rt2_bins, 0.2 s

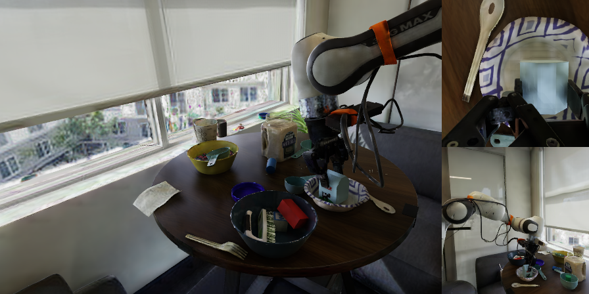R 539 37 60, -26 2 -97, 22 98 -4, 51. Camera 298 622 412, 69 -62 -38, -69 -72 -8

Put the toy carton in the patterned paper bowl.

0 128 128 127 128 127 128 223
